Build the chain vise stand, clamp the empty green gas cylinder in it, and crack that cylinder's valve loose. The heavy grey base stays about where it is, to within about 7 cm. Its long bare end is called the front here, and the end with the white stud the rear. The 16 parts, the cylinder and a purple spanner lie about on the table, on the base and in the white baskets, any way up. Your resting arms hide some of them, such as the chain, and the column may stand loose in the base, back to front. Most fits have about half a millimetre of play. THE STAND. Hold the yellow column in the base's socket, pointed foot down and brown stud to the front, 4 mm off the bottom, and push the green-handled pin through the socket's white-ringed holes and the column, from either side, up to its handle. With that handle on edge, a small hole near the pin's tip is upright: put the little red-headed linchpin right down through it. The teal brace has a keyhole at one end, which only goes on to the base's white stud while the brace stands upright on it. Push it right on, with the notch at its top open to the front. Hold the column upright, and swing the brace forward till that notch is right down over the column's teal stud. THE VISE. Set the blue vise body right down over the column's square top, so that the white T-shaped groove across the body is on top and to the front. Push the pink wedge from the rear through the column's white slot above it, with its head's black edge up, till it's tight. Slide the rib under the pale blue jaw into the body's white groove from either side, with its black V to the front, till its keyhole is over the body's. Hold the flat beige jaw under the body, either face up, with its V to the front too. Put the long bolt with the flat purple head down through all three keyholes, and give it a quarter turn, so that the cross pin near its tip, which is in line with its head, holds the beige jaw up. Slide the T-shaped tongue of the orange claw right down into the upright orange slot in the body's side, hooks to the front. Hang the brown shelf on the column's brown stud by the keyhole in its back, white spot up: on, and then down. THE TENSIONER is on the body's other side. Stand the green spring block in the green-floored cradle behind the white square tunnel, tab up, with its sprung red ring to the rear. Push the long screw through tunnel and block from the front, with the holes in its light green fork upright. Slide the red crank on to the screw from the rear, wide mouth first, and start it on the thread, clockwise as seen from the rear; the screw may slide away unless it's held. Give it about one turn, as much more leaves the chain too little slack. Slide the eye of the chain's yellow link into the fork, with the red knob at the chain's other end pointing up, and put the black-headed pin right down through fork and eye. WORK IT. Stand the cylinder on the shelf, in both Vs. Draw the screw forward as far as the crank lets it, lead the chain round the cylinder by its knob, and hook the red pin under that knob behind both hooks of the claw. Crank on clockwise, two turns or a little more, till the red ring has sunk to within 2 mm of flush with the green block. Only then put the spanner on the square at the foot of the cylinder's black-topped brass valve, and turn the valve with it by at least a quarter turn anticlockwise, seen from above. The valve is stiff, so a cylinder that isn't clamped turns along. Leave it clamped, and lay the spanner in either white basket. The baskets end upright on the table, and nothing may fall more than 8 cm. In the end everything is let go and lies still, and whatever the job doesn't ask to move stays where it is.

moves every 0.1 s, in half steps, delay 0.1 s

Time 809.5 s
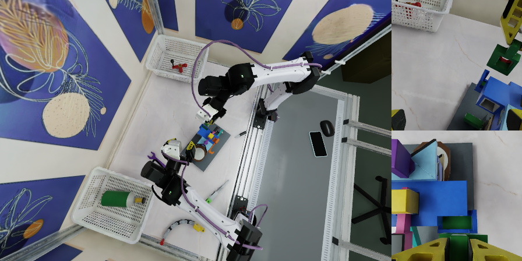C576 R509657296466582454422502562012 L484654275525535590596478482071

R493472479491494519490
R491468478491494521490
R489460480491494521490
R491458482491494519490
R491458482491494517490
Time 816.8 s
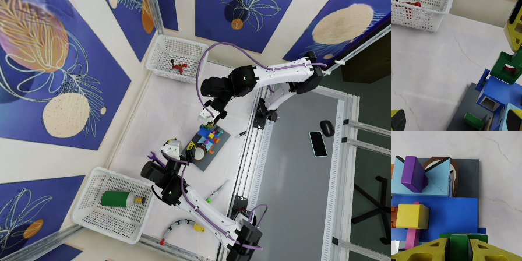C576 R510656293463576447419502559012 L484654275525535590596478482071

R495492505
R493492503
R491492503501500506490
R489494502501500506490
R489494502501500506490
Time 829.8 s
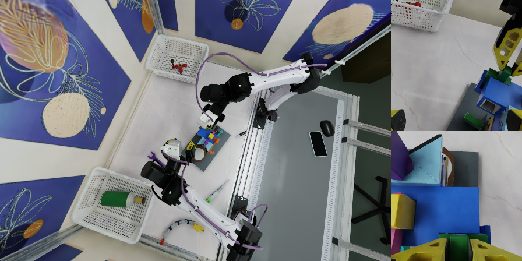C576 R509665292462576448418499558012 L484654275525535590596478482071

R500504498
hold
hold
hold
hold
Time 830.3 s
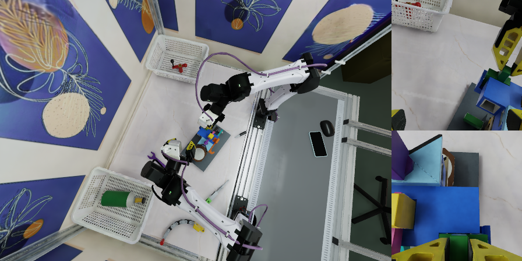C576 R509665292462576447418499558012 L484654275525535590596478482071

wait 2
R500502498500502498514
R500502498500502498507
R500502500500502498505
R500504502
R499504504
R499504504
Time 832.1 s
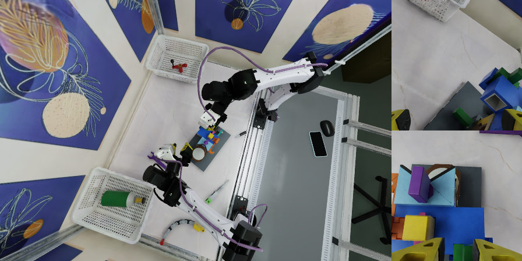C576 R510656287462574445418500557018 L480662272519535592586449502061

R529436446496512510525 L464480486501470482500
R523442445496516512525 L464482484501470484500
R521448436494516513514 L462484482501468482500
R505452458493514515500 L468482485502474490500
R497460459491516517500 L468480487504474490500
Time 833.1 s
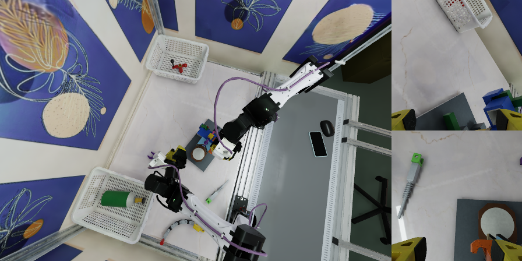C576 R521652258460571442418501558043 L475665268506532594563425521057

R490502436490514515500 L467480480506472487500
R491498446492512513500 L470476485505476493500
R484508447492514513500 L468474485505476493500
R482514446492516513500 L468474483506474491500
R487524433490516513500 L469476479508472487500
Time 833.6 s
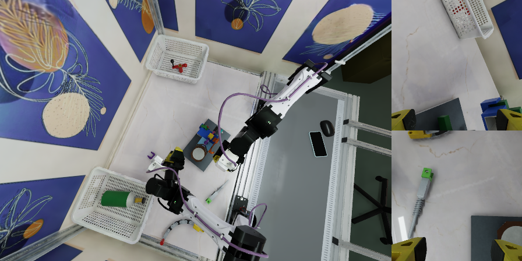C576 R524655247457567440420501560043 L473667266501531595550417526057

R486514447492514511500 L471474481507476493500
R481516452490516511500 L471474481507474493500
R477518452490518513500 L469472481508474491500
R484530439490518513500 L469474479510472487500
R483524453492514511500 L468472483507476493500
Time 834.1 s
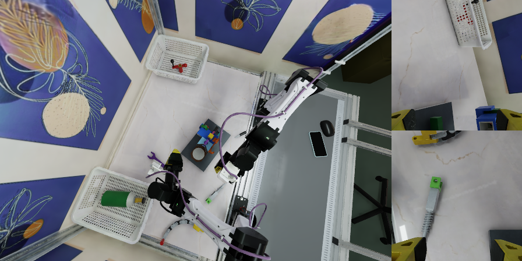C576 R526663235454565440421502562043 L472668263496529596534411529057

R480528458494516509500 L471472481509474493500
R476530462492518511500 L471470479510474491500
R479542452494518509500 L472472475512472488500
R484534463495514507500 L469470481509476493500
R483538467497516508500 L471468481509476495500
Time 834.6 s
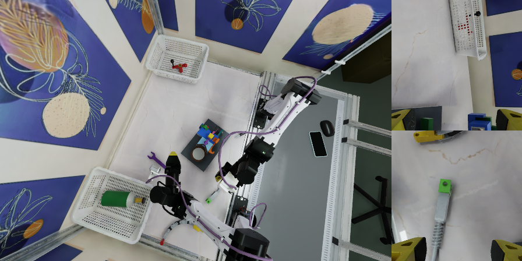C576 R528675225452566442424502565043 L470669261491527596518406529057

R481538468494518509500 L473466481511476494500
R482552461496518510500 L473470477511474492500
R484544471497514508500 L473470479511476496500
R483542479499514508500 L472466483508478499500
R483530483496514510500 L474464484508480503500
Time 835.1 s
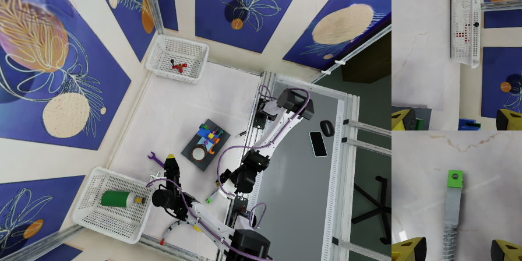C576 R529687218451567445427502568043 L469669258486526596504404526057

R483530481496514510500 L476464484508482503500
R486534484499512508500 L476468484507482505500
R485524490499512508500 L476470486507484507500
R483518493499512508500 L478470488505486509500
R483512495497512508500 L478470488504486511500
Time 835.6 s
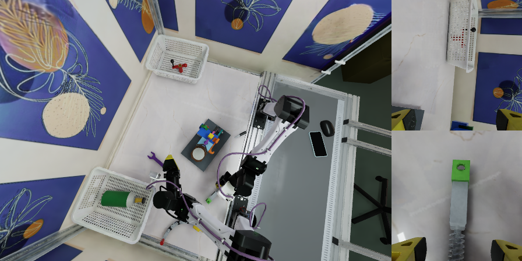C576 R530695215449567446429502570043 L469669258484524596498403524057

R485512495499510508500 L478470488504486513500
R484512497499510508500 L479470491504488513500
R486512498499508508500 L481474491502490512500
R486514498501508508500 L489482494503494509500
R486514498501508508500 L492492497501496504500
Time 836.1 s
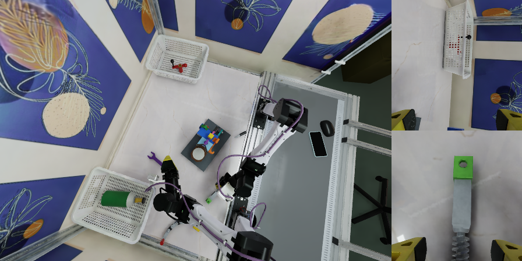C576 R530698214448567447430503571043 L467666256479522595500403523057

R486508500501508508500
R484502501499508508500
R484496501499508508500 L502504500
R483496503499508508500 L502504500
R483496503501508508500 L502504500
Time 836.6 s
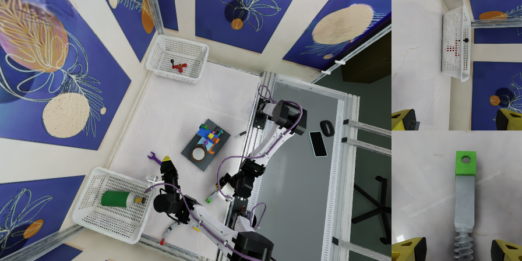C576 R530700213448567447430502572043 L466665256477521595502402522057

R483496503501508508500
R487498504501506506500
R492498501
R494498499
hold
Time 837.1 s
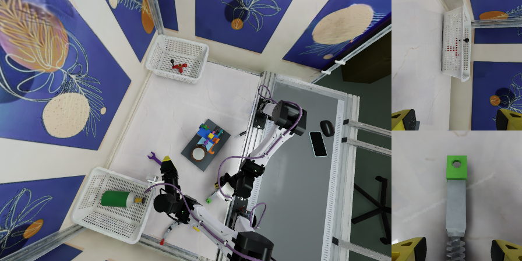C576 R529700214444566449432500574043 L466665256477521595501402522057

hold
hold
R500496498
R500496498
R500496498
hold
hold
R500496498
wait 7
R492508489
R483518479
R474526473
R474532475
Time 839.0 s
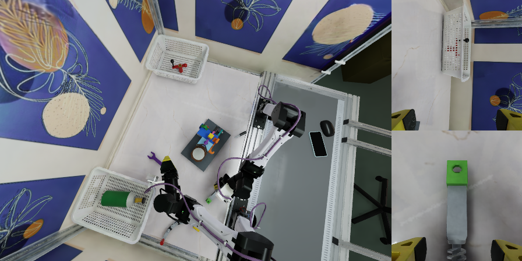C576 R527701212444565449433500574043 L466665256477521595501402522057

R475528480
R481520483
R480514485
R480512489
R477514490
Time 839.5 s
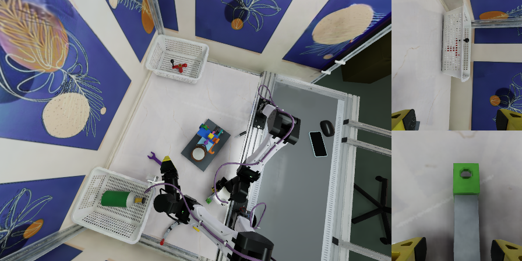C576 R525705208444566450433499574043 L466665256477521595501402522057

R477516492
R479518491
R483514493
R487510496
R488506498
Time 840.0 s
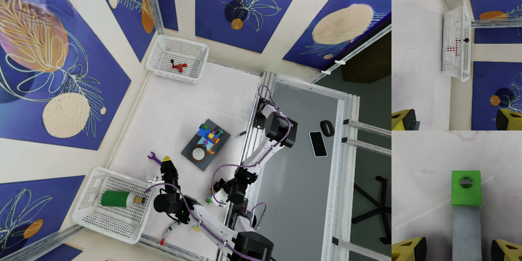C576 R523708206444566450433499574043 L466665256477521595501402522057

R488504498
R490506500
R496506501
hold
hold
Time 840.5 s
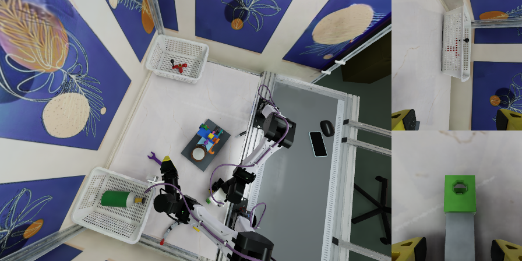C576 R521708206444565449433500574043 L466665256477521595501402522057

R502502500498500500460
R502502500498500500460
R502502502500500500478
R502504502500500500483
R501504504500500500483
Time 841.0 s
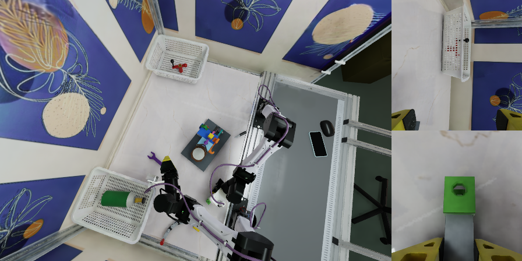C576 R521708206444565448432500574018 L466665256477521595501402522057

R501504504500500500483
R501506504
R503506505
R503506505
R501504504
R501504504
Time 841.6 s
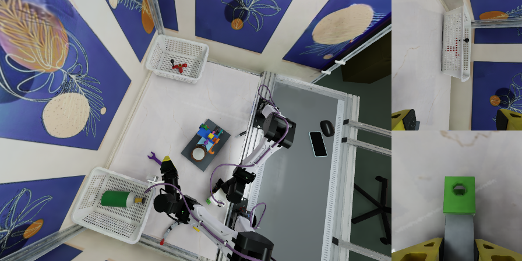C576 R521708206444564448432500574018 L466665256477521595501402522057

R501504504
R501504504
R501504504
R501504504
R501504504
R501504504
R501504504
R501504504
R501504504
R501504504
R501504504
R501504504
R502504502
R502504502
R502504502
R502504502
R502504502
R502504502
R502504502
R502504502
R501484504
R501464504
R500432512500496498490
R497400516
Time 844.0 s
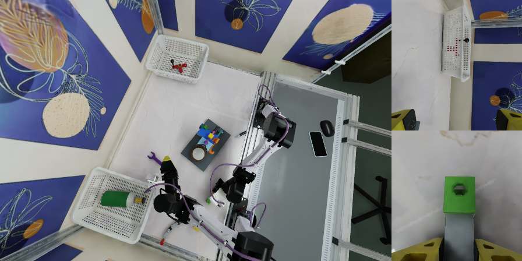C576 R522708206444565448432500573018 L466665256477521595501402522057

R491362529494494501490
R483326532487494506490
R484340514480494511490
R483338519480492511490
R486346526482490509490
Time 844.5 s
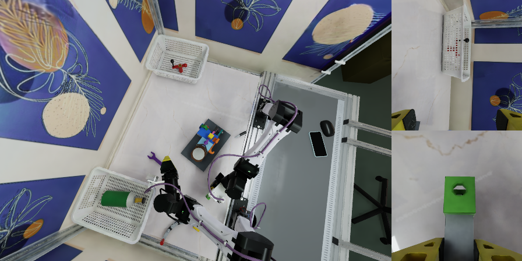C576 R520693215447568450431500572018 L466665256477521595501402522057

R487336540485490508490
R486352526482492509490
R486336526480492511490
R483328530480490513490
R487348518480490513490
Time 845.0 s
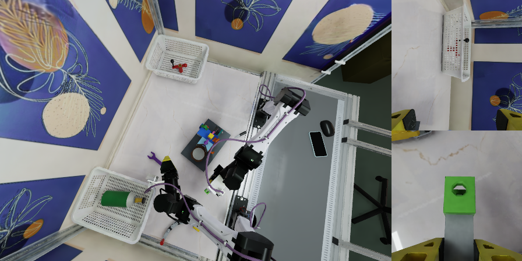C576 R518679225451570448428501570018 L466665256477521595501402522057

R481330531477490515490
R488358514479492515490
R480356533480490513490
R471348556477490515490
R476362545479490515490
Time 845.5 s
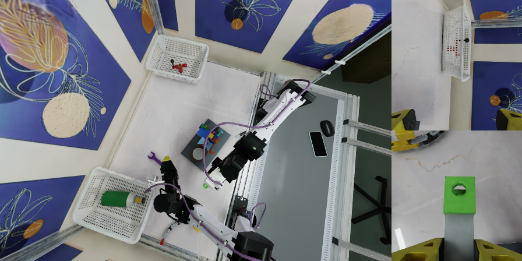C576 R514666233453570446426503568018 L466665256477521595501402522057

R474362546477490518490
R479372539479488519490
R478378545479486517490
R483384532481488517490
R476382537479488519490
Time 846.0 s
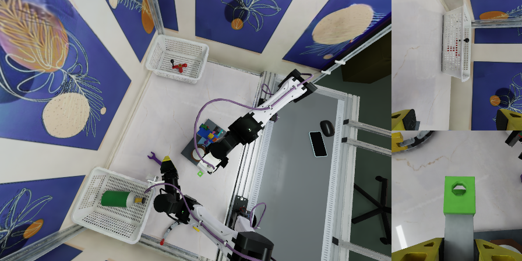C576 R507658247455569443426506567018 L466665256477521595501402522057

R475382539478486521490
R470382548478486521490
R476388535480490523490
R471394532482488523490
R465402531482486521490
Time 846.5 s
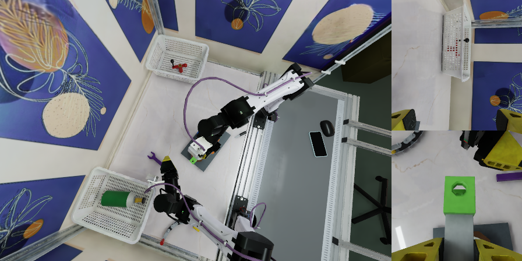C576 R500653259456567441425509566018 L466665256477521595501402522057

R453406539482484521490
R457420527485488520490
R452452523489486516490
R450470520490484513490
R437470526490484513490
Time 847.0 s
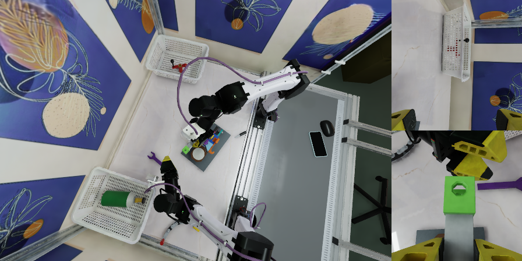C576 R492646269455563436423509563018 L466665256477521595501402522057

R448462520490488515490
R449470516489488516490
R450480508489486516490
R438490508487484516490
R432508505487486516490
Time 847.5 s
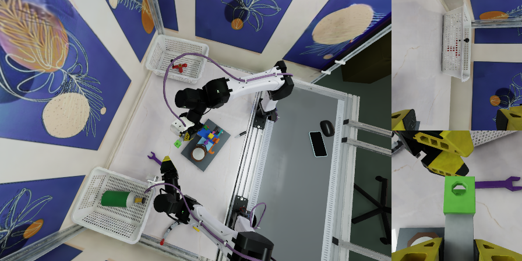C576 R482651276459563434421511560018 L466665256477521595501402522057

R433518503489488518490
R443508491489486520490
R449502479488486524490
R456500473488488524490
R459498475488490524490
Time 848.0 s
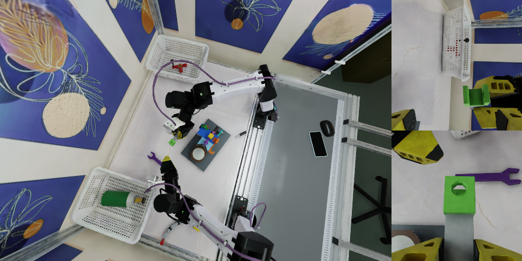C576 R474663279463563431419514557018 L466665256477521595501402522057

R467492478488492522490
R469492479489492520490
R473490477491492521490
R475488478491492521490
R477488478491492519490
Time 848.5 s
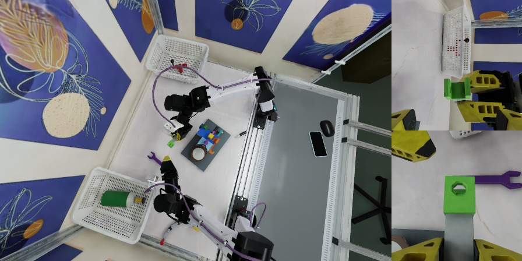C576 R472669277462561430418513555018 L466665256477521595501402522057

R478486476491492519490
R478486474491494517490
R480488474491494517490
R480484476491494517490
R479480480491494517490
